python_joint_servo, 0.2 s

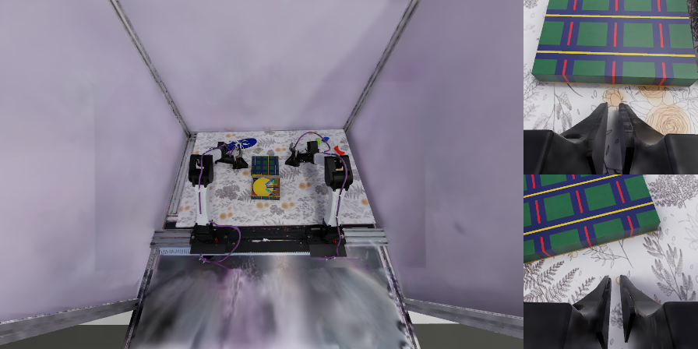R joints 4 126 77 -4 -61 -48, 460 -133 33, 23 89 -39, 97 -26 -1, 10. L joints -4 137 95 -36 71 78, 449 128 18, 0 -95 -32, -100 -1 0, 10. Camera -169 10 958, 50 2 -86, 0 -100 -2
right.servo_j([0.076, 2.191, 1.343, -0.077, -1.058, -0.843])
right.gripper.move(0.010)
left.servo_j([-0.064, 2.392, 1.650, -0.635, 1.242, 1.355])
left.gripper.move(0.010)

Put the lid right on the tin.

right.servo_j([0.094, 2.261, 1.433, -0.251, -1.167, -1.009])
left.servo_j([-0.069, 2.386, 1.651, -0.640, 1.239, 1.355])
